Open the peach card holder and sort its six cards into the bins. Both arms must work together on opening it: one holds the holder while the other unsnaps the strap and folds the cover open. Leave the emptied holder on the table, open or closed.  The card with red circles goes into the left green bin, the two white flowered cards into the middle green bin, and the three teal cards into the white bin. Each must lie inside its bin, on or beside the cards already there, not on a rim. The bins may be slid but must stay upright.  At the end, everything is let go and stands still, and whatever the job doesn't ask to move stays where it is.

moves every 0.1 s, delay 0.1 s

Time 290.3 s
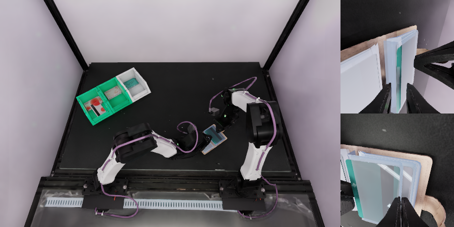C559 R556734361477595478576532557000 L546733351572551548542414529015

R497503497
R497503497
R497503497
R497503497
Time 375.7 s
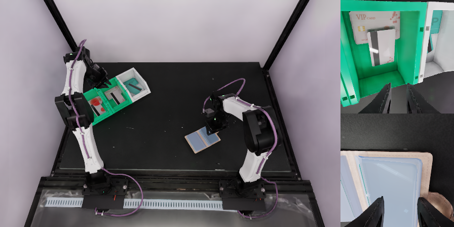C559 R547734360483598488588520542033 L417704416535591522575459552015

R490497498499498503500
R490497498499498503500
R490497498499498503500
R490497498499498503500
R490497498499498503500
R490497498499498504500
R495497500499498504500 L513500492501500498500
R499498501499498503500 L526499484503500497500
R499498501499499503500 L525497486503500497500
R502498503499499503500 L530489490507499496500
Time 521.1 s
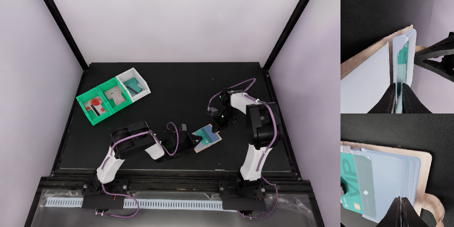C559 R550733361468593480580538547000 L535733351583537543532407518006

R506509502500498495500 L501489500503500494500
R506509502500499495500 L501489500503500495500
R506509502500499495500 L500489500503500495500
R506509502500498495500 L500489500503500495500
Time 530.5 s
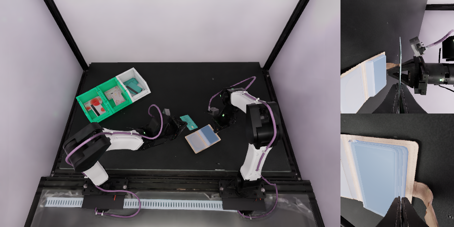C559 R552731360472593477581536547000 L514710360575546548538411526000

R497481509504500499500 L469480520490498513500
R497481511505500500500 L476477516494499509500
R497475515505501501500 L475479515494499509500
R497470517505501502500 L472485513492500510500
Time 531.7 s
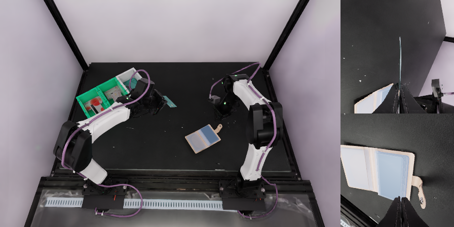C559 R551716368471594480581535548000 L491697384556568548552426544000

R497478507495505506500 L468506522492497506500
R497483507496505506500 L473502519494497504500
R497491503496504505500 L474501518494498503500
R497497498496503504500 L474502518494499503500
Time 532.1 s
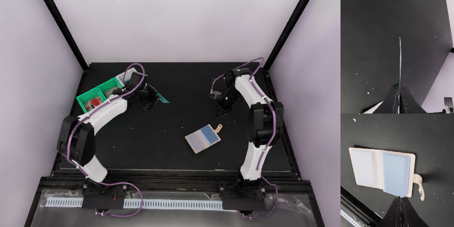C559 R551710370468593480581537546000 L482699392550572547553431550000

R497499499496503504500 L469502524493498503500
R497500501497503504500 L474502518494498503500
R497500502498503504500 L475503517494499503500
R498500503499502503500 L475502517494499503500
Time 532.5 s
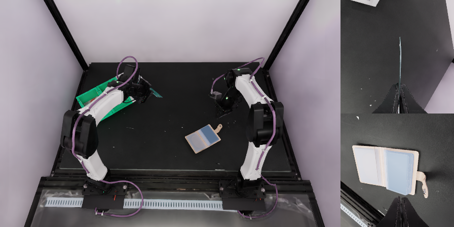C559 R551710369467592478581540544000 L473700401546575547553434554000

R498499502 L470502523493498503500
R498499502 L473501518494498503500
L473503516493498503500
L474503515493498503500
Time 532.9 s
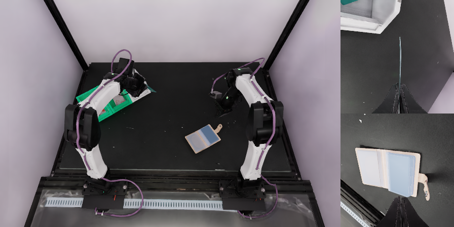C559 R550710370465591478580542542000 L465700409542578546553438558000

L470502522493497503500
L473503516493497502500
L472504515493497502500
L473504514492498502500
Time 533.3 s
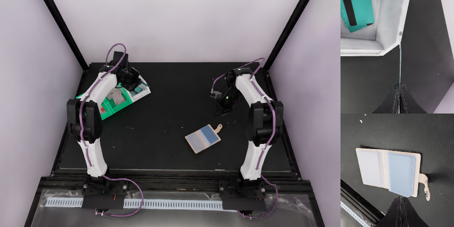C559 R550710370464591478580542542000 L457701418538580546552441562000

L471502519492497503500
L474502515493498502500
L476504509492498502500
L480504504492498502500
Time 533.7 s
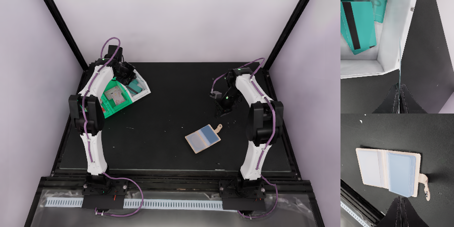C559 R550710370464591478580542542000 L450701427535582545551443565000

L483503504493498502500
L484503503494498502500
L484504500493498502500
L485503500494498501500
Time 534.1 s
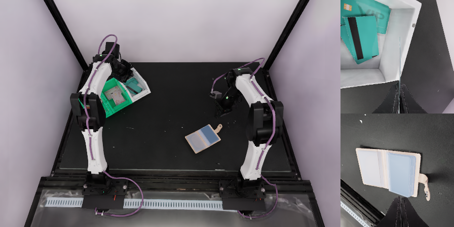C559 R550710370464591478580542542000 L446702431533584543551445566000

L486502499494498501500
L487503498494498501500
L488502498495498501500
L489502498495498502500
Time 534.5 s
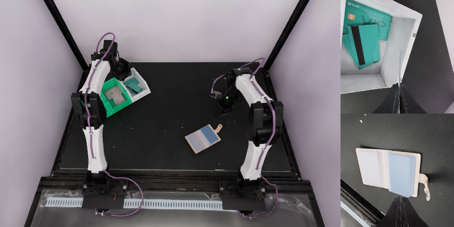C559 R550710370464591478580542542000 L444702433532585543551447568000

L490503496495498501500
L492502495496499501500
L493502493496499501500
L493502493496499501500
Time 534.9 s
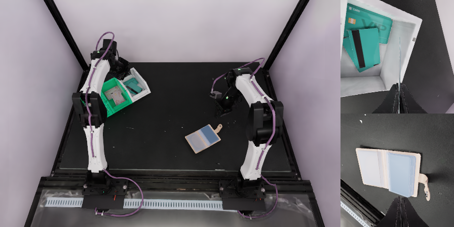C559 R550710370464591478580542542000 L443702434532585542551447568000

L494502493496499501500
L494501494496499501500
L494501495497499501500
L496500497
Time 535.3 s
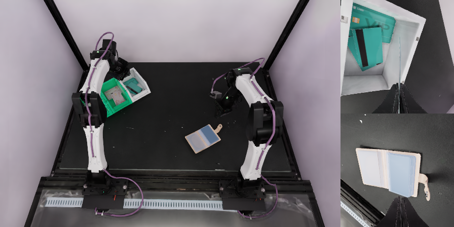C559 R550710370464591478580542542000 L442702433531586540551449569000

L498501497
hold
hold
hold
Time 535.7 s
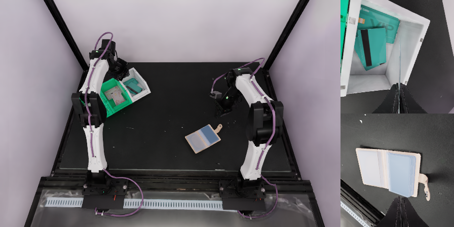C559 R550710370464591478580542542000 L441702432531587539551450570000

hold
L502514502495500503500
L504527502490499507500
L504527502491499507500
L504534497488499508500
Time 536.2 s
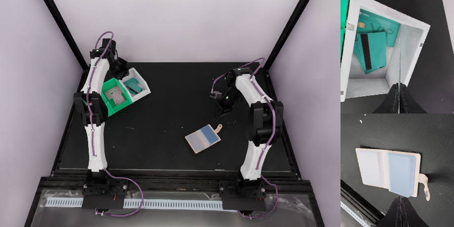C559 R550710370465591478580542542000 L440706435527589537551454573000

L507531492487500507500
L508523496489500507500
L508523493491500505500
L506524487490499504500
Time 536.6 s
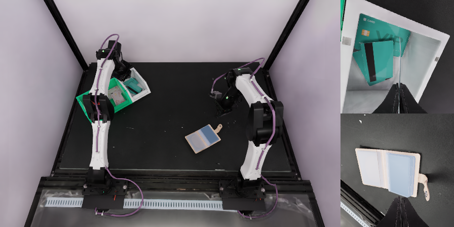C559 R550710370465591478580541543000 L441714437521593531554462575000

L504520486492499502500
L504511491495499501500
L505509495
L506492504505499500500
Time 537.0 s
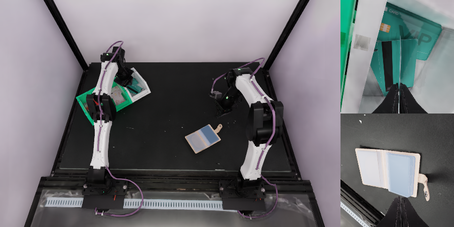C559 R550710370465591478580541543000 L441723432520596520555472579000

L505494503504499500500
L504497503504499500500
L505499504503499500500
L505499503
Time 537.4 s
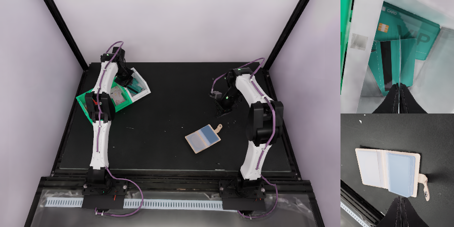C559 R550710370465591478580541543000 L441723433520596522555471578000

L504499503
L504499501
L505499500
L504499500
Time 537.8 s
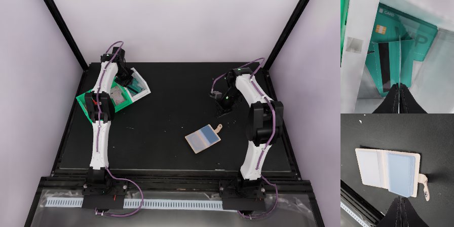C559 R550710370465591478580541543000 L441723433520595523555470578000

L504499500
L504499500
L504499500
L504499500
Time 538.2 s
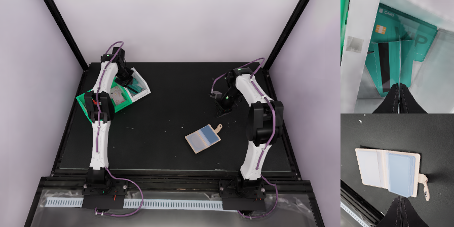C559 R550710370465591478580541543000 L441723433519595524554469578000

L503499500
L502499499
L502499499
L501499499
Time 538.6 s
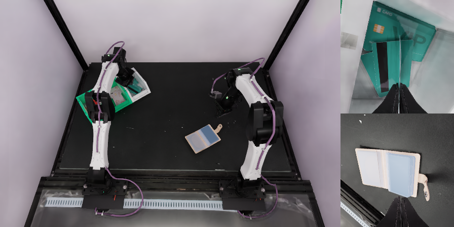C559 R550710370465591478580541543000 L441723434519595525554469578000

L501499499
L501499499
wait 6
L500499499500500500516
L500499500500500500516
L499499500501500500511
L499499501
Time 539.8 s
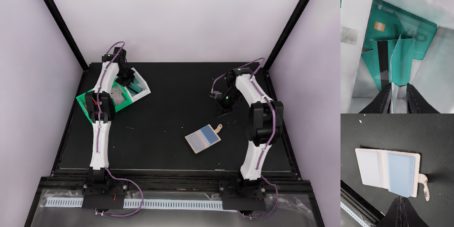C559 R550710370465591478580541543000 L442723433519595524555470578015

L499499502
L499496503
L498481503506500498500
L498468502509500495500
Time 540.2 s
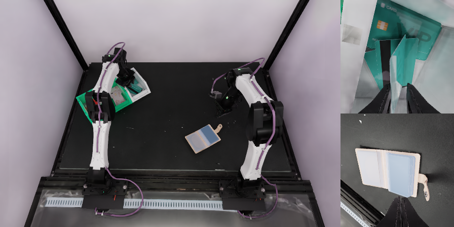C559 R550710370465591478580541543000 L442724432519596523555471579015

L497452502512500493500
L497438506516500491500
L497435503517500490500
L494442496515500490500
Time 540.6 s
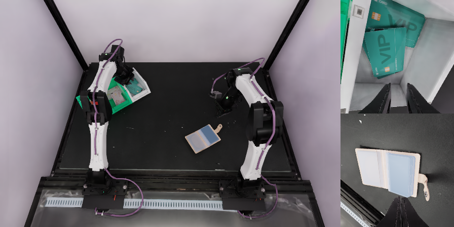C559 R550710370465591478580541543000 L443711431524592532553460575015

L493453482510500493500
L494459472507500495500
L496468473505500497500
L497475480504500498500
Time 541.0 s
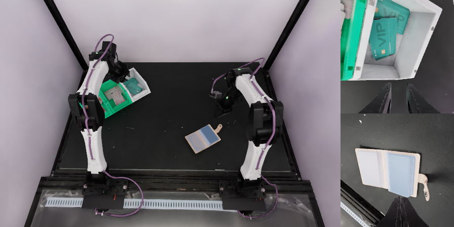C559 R550710370465591478580541543000 L442699422529589537551454573015

L497483489504500498500
L497492493
L497496493
L497494495
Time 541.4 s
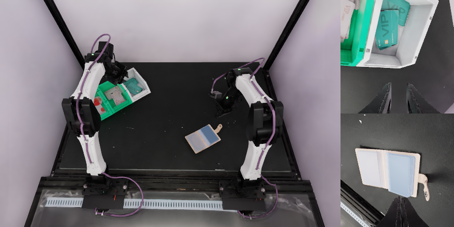C559 R550710370465591478580541543000 L441695418529588538551453572015

L497490495
L497489495503500498500
L497489495503500498500
L497492497
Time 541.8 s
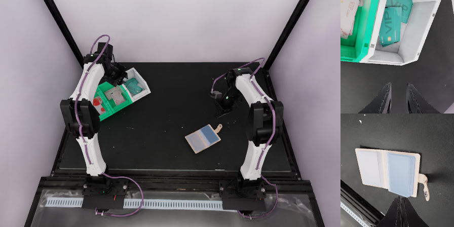C559 R550710370465591478580541543000 L441693415529588538551452572015

L497494500
L497496502
L497497503
L497497503
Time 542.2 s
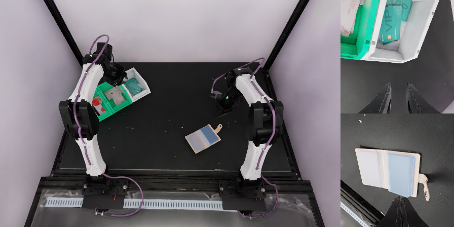C559 R551710370465591478580541543000 L441692414529587539551452571015

L497497503
L497498503
L497498502
L499498501
hold
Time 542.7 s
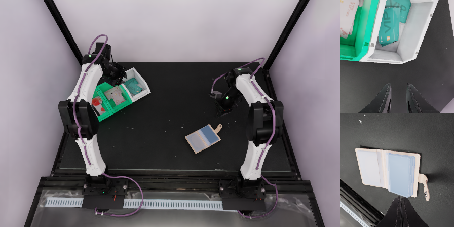C559 R551710370465591478580541543000 L441692415530587540550450571015

hold
hold
hold
hold
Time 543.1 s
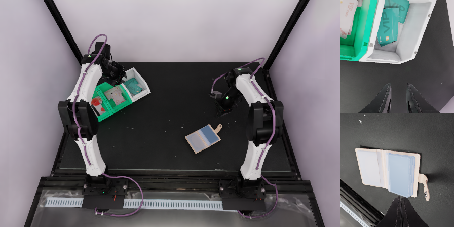C559 R551710370465591478580541543000 L441692415530586540549450571015

hold
R500500500500500500530
R500500500500500500530
R500500500500500500521
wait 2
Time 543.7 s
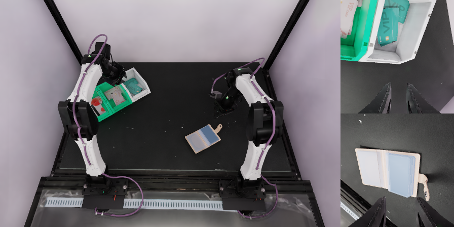C559 R551710370465591478580541543029 L441692415530586540550450571015

hold
hold
hold
hold
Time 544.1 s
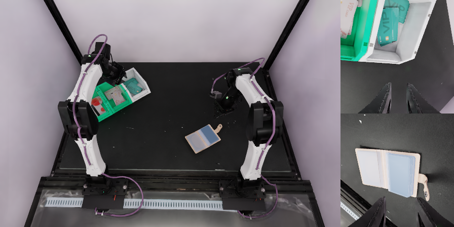C559 R551710370465591478580541543029 L441692415530586540550450571015

hold
hold
hold
hold
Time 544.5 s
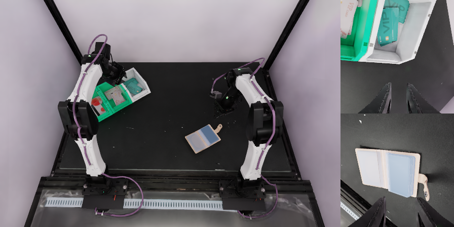C559 R551710370465591478580541543029 L441692415530586540550450571015

hold
hold
hold
hold
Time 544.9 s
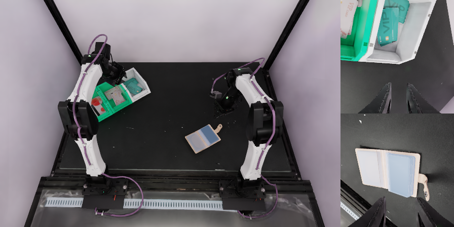C559 R551710370465591478580541543029 L441692415530586540550450571015

done
